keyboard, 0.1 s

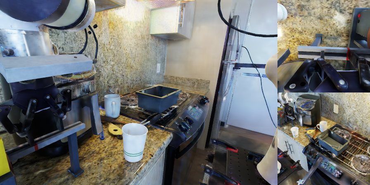R -211 181 283, 4 100 6, -55 7 -83, 56. Camera 319, 1 25 97, 100 -3 0

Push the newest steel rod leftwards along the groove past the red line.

> r1 x1
